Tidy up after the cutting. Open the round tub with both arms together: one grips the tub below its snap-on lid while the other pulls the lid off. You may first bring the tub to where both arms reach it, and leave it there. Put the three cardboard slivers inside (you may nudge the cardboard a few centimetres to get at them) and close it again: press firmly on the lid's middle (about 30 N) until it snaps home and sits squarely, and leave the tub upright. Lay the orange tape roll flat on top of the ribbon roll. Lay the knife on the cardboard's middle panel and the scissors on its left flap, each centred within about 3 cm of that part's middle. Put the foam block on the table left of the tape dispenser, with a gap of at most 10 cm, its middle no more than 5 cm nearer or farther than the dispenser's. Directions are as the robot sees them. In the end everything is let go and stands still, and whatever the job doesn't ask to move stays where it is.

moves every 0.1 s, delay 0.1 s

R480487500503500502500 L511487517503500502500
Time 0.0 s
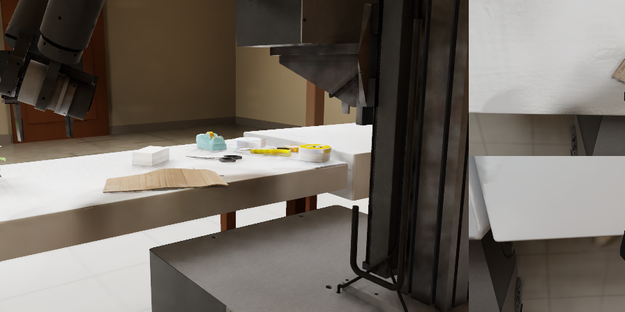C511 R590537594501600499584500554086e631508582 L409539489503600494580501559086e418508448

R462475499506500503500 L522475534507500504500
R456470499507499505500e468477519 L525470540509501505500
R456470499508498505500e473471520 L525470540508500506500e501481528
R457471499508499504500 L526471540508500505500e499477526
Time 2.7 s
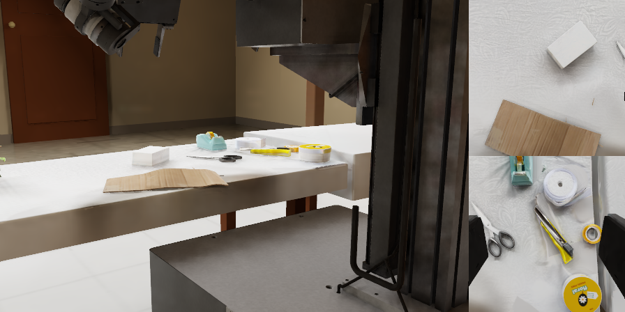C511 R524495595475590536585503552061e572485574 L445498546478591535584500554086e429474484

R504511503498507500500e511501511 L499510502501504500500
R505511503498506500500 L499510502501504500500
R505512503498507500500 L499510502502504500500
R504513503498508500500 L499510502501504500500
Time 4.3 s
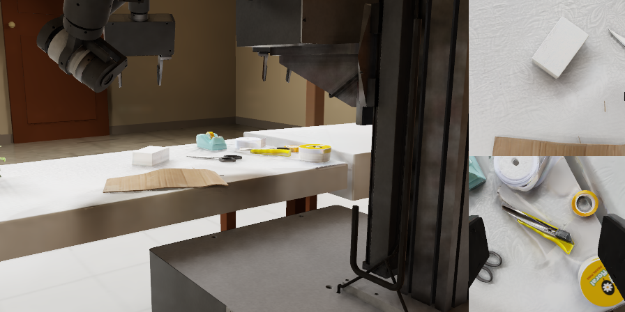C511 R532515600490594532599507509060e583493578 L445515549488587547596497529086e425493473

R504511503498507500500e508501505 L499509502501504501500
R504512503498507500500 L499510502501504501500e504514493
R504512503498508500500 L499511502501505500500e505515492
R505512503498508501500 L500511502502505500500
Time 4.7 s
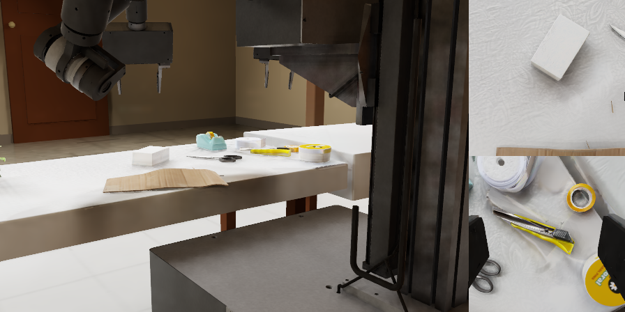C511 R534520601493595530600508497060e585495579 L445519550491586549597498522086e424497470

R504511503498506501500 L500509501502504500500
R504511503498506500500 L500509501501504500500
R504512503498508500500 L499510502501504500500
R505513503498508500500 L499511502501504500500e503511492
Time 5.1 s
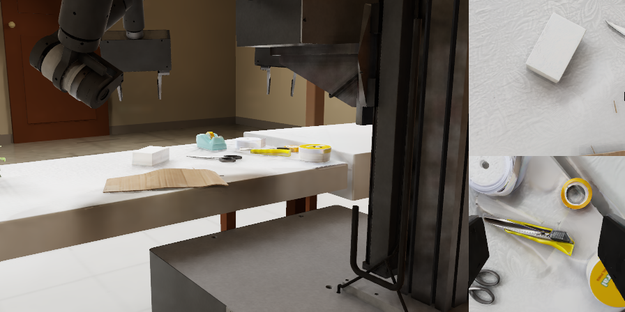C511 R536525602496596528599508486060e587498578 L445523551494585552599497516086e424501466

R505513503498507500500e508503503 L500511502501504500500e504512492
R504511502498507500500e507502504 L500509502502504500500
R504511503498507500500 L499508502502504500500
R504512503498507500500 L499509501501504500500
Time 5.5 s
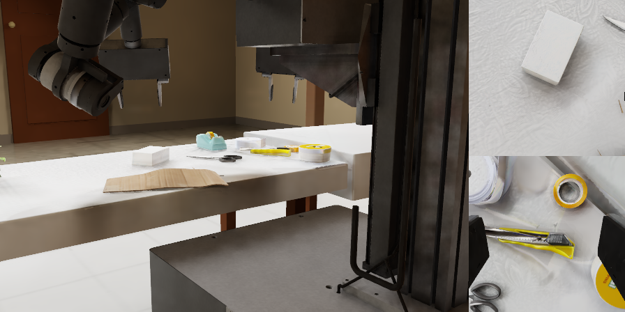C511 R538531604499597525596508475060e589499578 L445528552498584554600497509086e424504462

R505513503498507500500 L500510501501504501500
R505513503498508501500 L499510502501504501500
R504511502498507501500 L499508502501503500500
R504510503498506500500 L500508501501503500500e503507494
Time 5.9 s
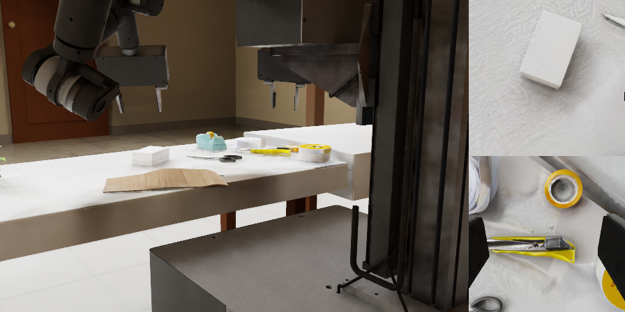C511 R540536605501598522593507464060e591501577 L445531553500583556600498503086e423506459

R504512503498507500500 L500510502501504500500e502507493
R505513503498508500500 L499511502501504500500
R505512503498508500500 L499510502502505500500
R504510503499506500500 L500509501501504500500
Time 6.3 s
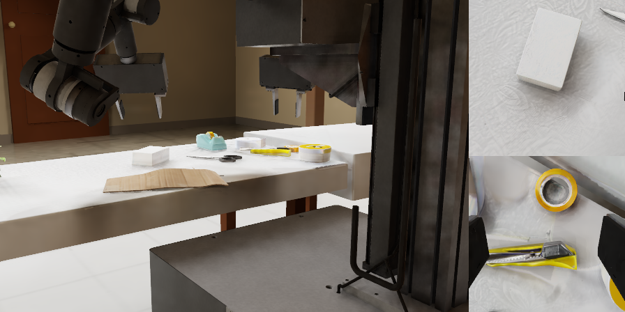C511 R541541606503598519588506454060e592503577 L445535554504581558600498497086e423509456

R503511503498506500500 L500510501501504500500
R504512503498508501500 L500510502502505500500
R505512502498508501500 L499511502501504500500
R504512502498507500500 L499511502501504500500
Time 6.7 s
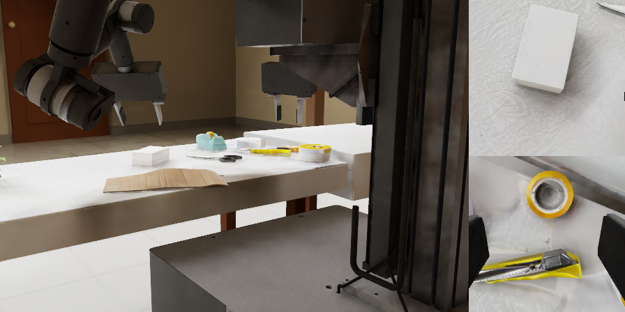C511 R543546607504599516583506444060e593505576 L445539555508580559599498490086e422510452

R503510503498506500500 L500509502501504500500
R502506502499503500500 L500506501
R502506501499503500500 L499506501501503501500
R503507502499505500500 L499508501502504501500
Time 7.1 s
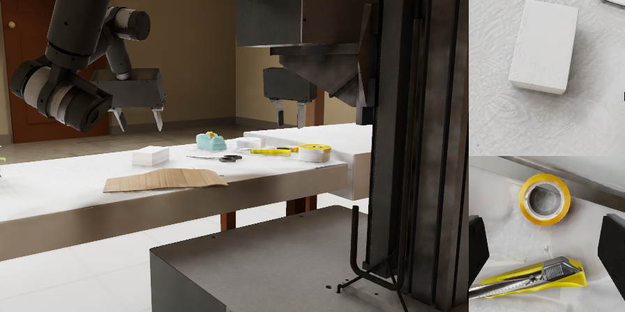C511 R544550608505599513578504438060e594506576 L444543555510580560599498485086e422511450

R503507502499505500500 L500508501501503500500
R503507501499504500500 L500507501501503500500
R502506501499503500500 L500506501501503500500
R502505502499503500500 L500506501
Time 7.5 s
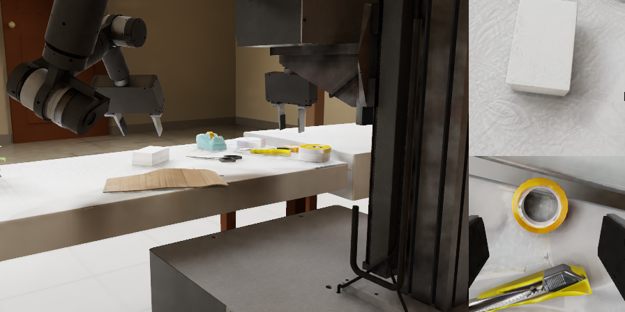C511 R545553609506599511574503433060e595507575 L444546556513578561598499480086e421512448

R502505502499503500500 L499505501501502500500
R502505501499503500500 L499505501501503500500
R501504501499503500500 L500505501
R501503501 L500503501500502500500
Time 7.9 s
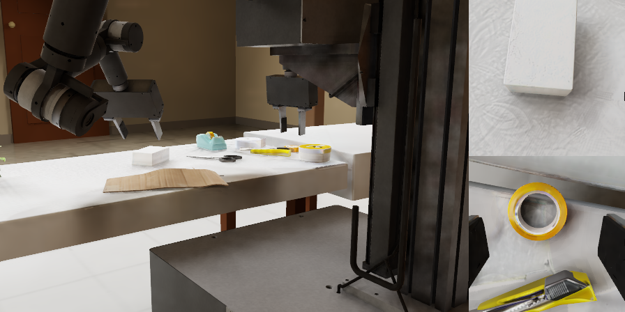C511 R546555609506599509571502429060e595507575 L444548556515578561597499477086e421512447

R501503501500502501500 L500503500
R501502500 L500502500
R501502500 L500502501501501500500
R501503501500501500500 L500503501
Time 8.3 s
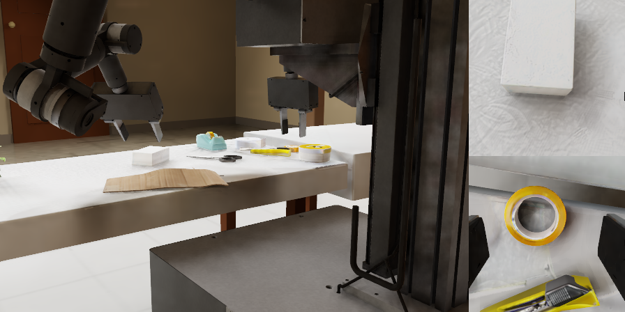C511 R547556610506599509569502428060e596508575 L444550557516578561597499475086e421512447

R501502501499502500500 L500503500
R500502501 L499502500500501500500
R500502501500501500500 L499502501
R501502500 L500502501501501500500
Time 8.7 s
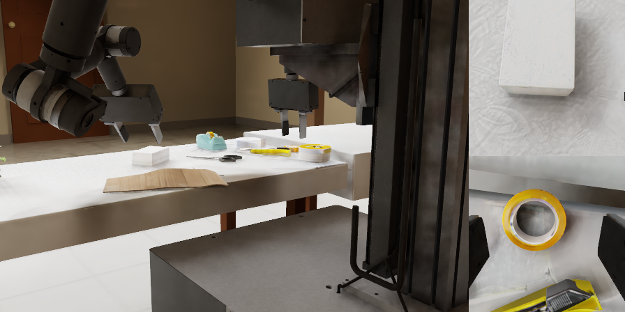C511 R547557610506600508567502426060e596508575 L444551557517577561596499473086e420512446

R501502500500502500500 L500502500501502501500
R501502501 L500502500
R500502501499501500500 L500502501
R500502500 L500502500500501500500
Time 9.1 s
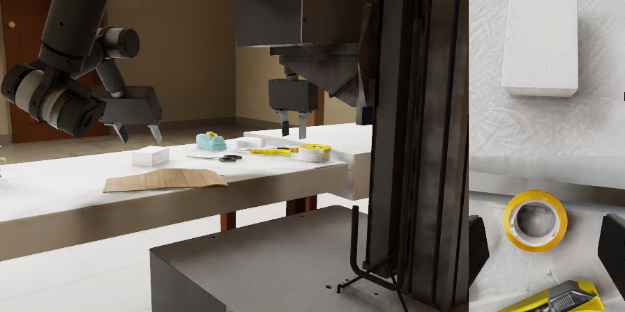C511 R547558610506600507566501425060e596508575 L444551557518577561596500472086e420512446

R500502500500501500500 L500502500
R501502501 L500503501500501500500
Re503498503
hold
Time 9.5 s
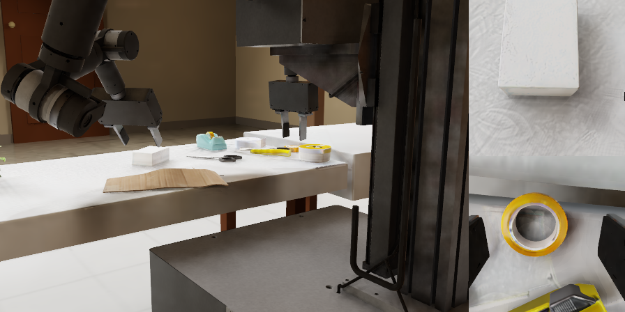C511 R548559610507600507565501424060e596508575 L444553557519577561596500471086e420512446

hold
hold
hold
R499502500 L500504504
R499503501 L500508508
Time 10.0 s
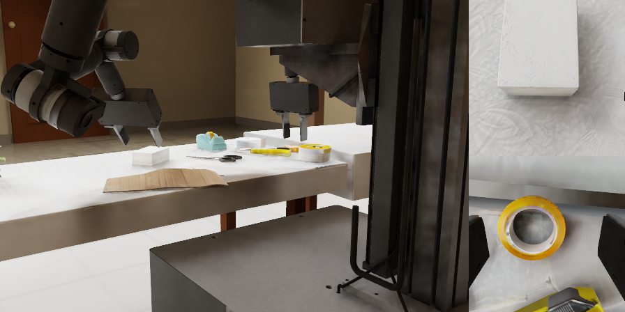C511 R548559610507600507565501424060e597508575 L444553557519577561596500471086e420512446

R499503501 L501508509
R499502501 L501508508500501500500
R498502500 L501507507
R499502500 L500506507
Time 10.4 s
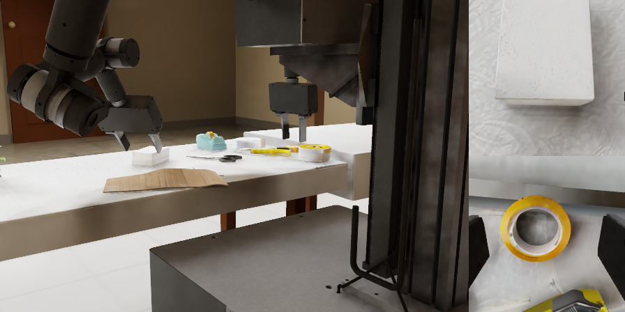C511 R548560611507600507564501423060e597508575 L444557560519577561595500470086e422512448

L500503504
R499502501 L501503503
R498504501 L502505504
R498504501 L502505504
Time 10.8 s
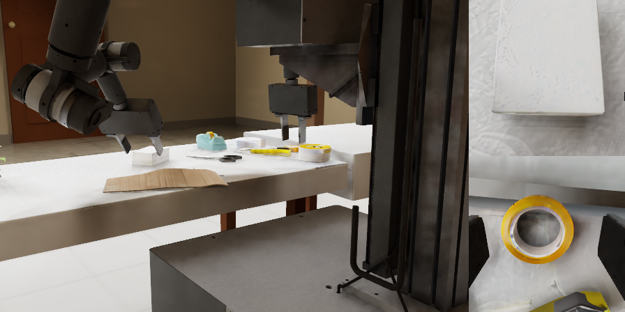C511 R547561611506600507564501423060e597508575 L444559562519577561595500470086e423512450

R498504501 L501505504
R498503501 L501504504
R498502501 L501503503
R499503501 L501503503
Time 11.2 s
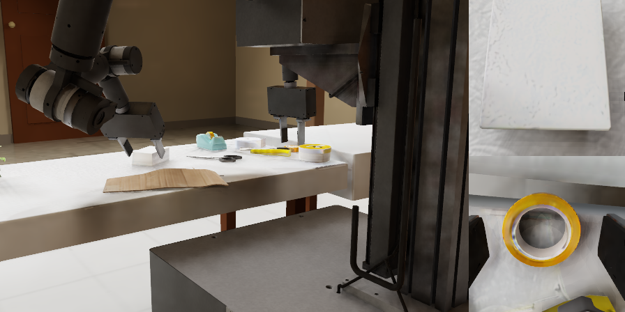C511 R546563611507600506564501423060e596508575 L445562564519577560595499470086e424512451

R500504500 L501503503
R501504500 L501503502
R500503500 L501502502
R500503500 L501502502
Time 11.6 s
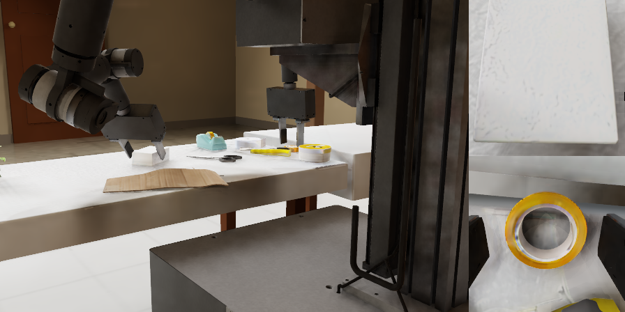C511 R546564612506600507564501424060e596508575 L445563565519577561595499470086e425512452

R500503500 L501502502
R501503501 L500502502
R501502501 L500502502
R500502500 L501501501
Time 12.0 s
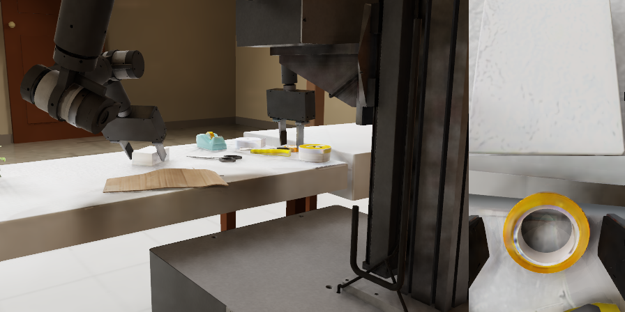C511 R546565612506600507565501424060e597508575 L445564566519577560595499470086e425512452

R500502500 L501501501
R500503500 L500502502
R500503500 L500502502
R500502500 L501501501
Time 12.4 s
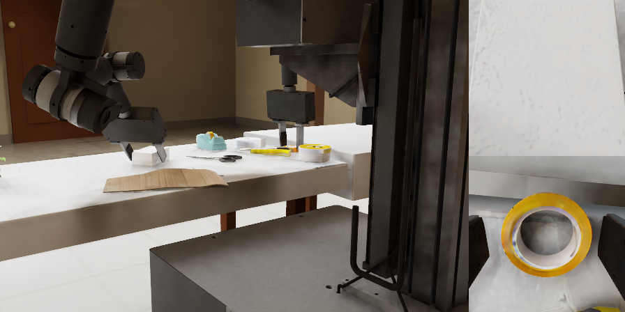C511 R546566612506600507565501424060e597508575 L445565566519577560595499470086e425512453

R500502500 L501501501
R501502500 L500502502
R501502500 L500502502
hold
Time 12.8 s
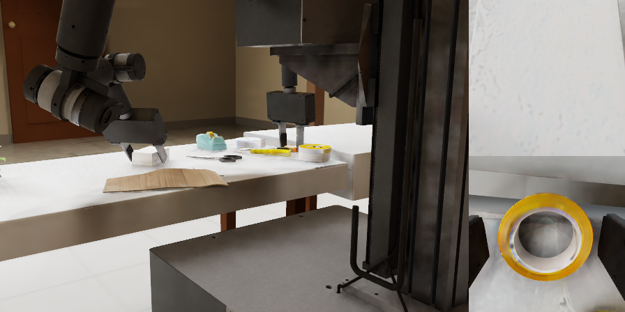C511 R546567612506600507565501424060e597509574 L446565567519577560595499470086e426512453

hold
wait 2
R500501500500501500494 L500500500500500500494
R500500500500501500494 L500500500500500500494
R500500500500500500488 L500500500500500500488
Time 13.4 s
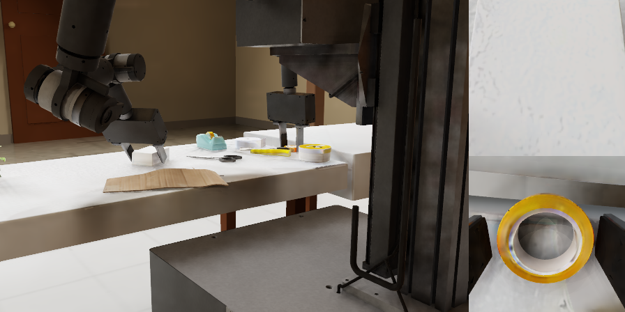C511 R546567612506600507564501423056e597509574 L446565567519577561595499470083e426512453

R500500500500500500488 L500500500500500500488
R499500500500500500488 L501500500500500500488
R500500500500500500488 L500500500500500500488
R500500500500500500488 L500500500500500500488
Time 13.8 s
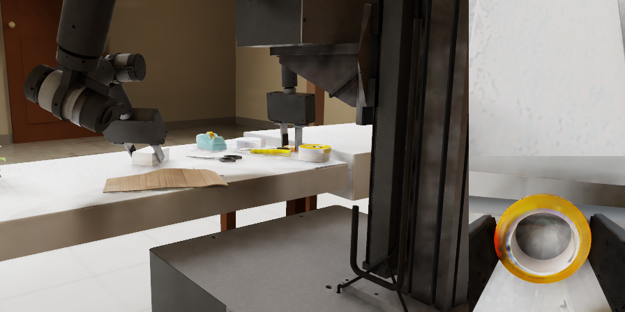C511 R546567612506600507564501423047e597509574 L446565567519577561595499470066e426512453

R500500500500500500494 L500500500500500500488
R500500500500500500494 L500500500500500500488
R500500500500500500494 L500500500500500500488
R500500500500500500504 L500500500500500500488
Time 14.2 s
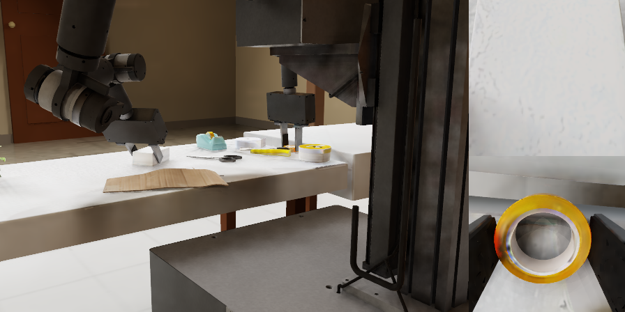C511 R546567612506600507564501423047e597509574 L446565567519577561595500470059e426512453

L500500500500500500494
L500500500500500500494
L500500500500500500494
L500500500500500500504
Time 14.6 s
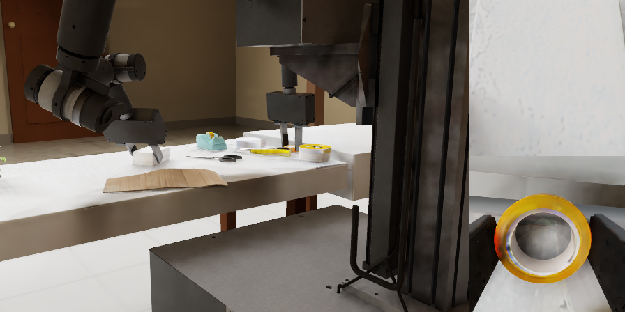C511 R546567612506600507564501423047e597508574 L446565567519577561595500470059e426512453

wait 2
R500480500 L500488500
R500460500 L500476500
R488465506500496500500 L504477511501497500500
R477478510500492500500 L508482522501494500500
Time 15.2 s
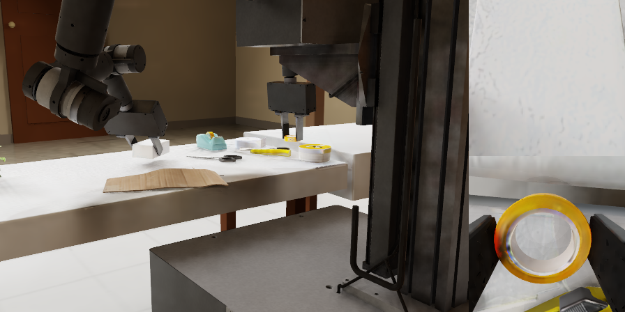C511 R546558612507600507565501424047e595506576 L446559568519577561596500471059e426511455

R481489508501490500500 L508489520500495500500
R487495506501490500500 L506495514500497500500
R489497505500491500500 L506498513500498500500
R490497504500491500500 L505498512500498500500
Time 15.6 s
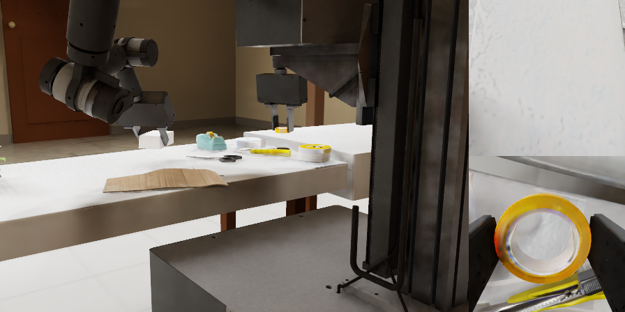C511 R539553616506599508575501434047e589499579 L449556576515577562597500477059e430509462

R490498504501488500500 L505499512500498500500
R489499505501485500500 L505502512500498500500
R492500503501490500500 L504501508
R492500503501491500500 L504501509500499500500
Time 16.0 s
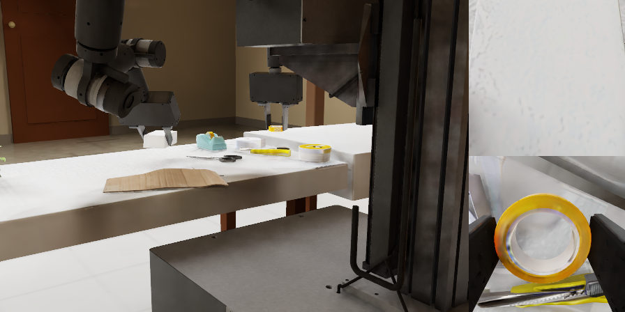C511 R534552617504599510586502449047e587496580 L451556580513577562598500480059e433508466

R491500504501487500500 L505502512500498500500
R491500504501488500500 L505501511
R491501504500488500500 L504502510500499500500
R489500504501485500500 L505502512500498500500
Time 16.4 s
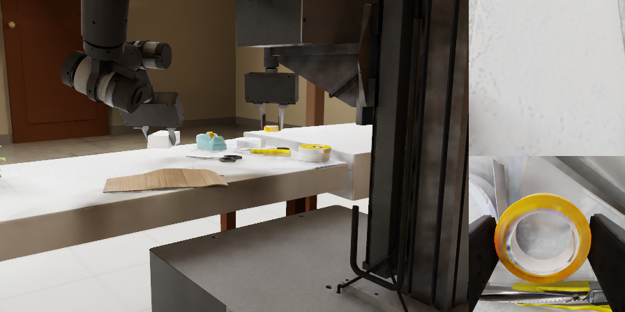C511 R531553619503599512594502465047e586494580 L453557585512577562598500482059e436506470

R492500503501489500500 L504501509
R492500503500489500500 L504500509501499500500e500492507
R489501505501485500500 L505501511500498500500e501490510
R492500503501490500500 L503501508
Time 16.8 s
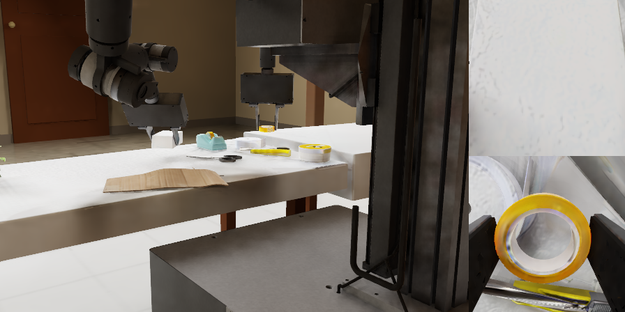C511 R527553621500599513599502485047e584492580 L455558589510577563599500485059e438503473

R492500503501490500500 L504501509
R490501504501485500500 L504502512501498500500
R492500503500489500500 L504501509
R492500504500490500500 L504501508
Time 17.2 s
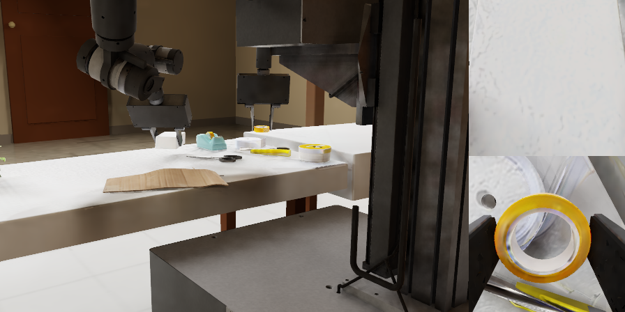C511 R523553622498599514600502504047e582490580 L456559593509577563599500487059e441500477

R490500504501487500500 L504501510500499500500
R492500503501490500500 L504500508
R493501503501490500500 L503500507500499500500
R492501503501489500500 L503501508e503489509
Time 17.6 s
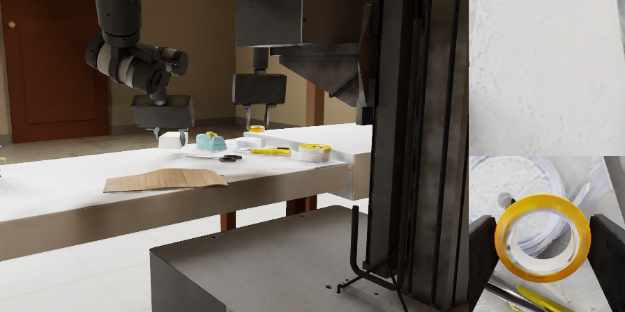C511 R520554624495599515598501521047e580488580 L458559597508577563599500488059e444498480

R492500503500490500500 L504501508500499500500e503488508
R494500502500493500500 L502500506
R495501502501494500500 L502501505
R496502502501493500500 L502502504500499500500
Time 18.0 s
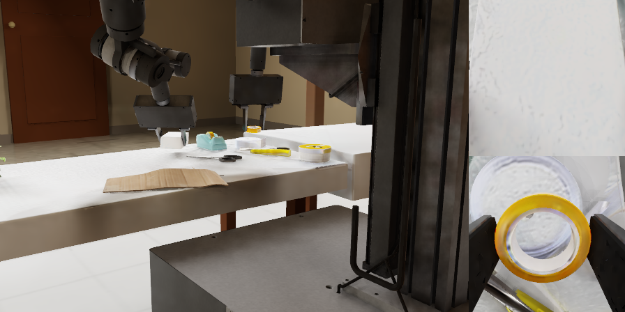C511 R517554625494599515594501534047e578486579 L458560600507577564599500490059e446494484

R496503501500494500500 L502502504
R496502501500495500500 L502502504
R498502501 L501502502
R499503500 L500503501
